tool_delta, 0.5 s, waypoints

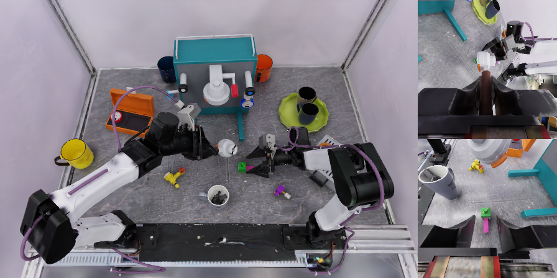R 122 902 404, -96 27 4, 5 0 100, 53. L -11 756 387, 78 48 40, 62 -61 -48, 22. Camera 952, -2 87 49, 100 2 0

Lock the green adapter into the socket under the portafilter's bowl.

R499496500501501500501 L500500500500500500478
